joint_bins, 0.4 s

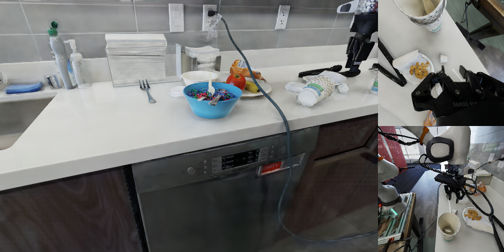R joints -41 -3 20 -137 -6 135 -53, 450 -191 102, -2 -9 -100, -59 81 -6, 48. Camera 197 662 248, 73 -46 -50, -54 -84 0

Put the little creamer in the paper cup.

125 132 124 130 135 130 121 139
